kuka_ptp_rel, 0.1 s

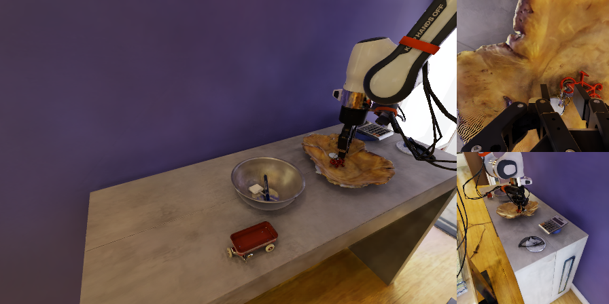R joints 19 28 -5 -132 3 158 -8, 498 112 47, -3 -3 -100, -36 93 -2, 32. Camera 142 766 458, 74 -42 -53, -51 -86 -2

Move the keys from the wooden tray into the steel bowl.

PTP_REL {A1 0.03, A2 0.03, A3 -0.02, A4 0.09, A5 0.05, A6 -0.13, A7 0.01}
GRIP(28.7)
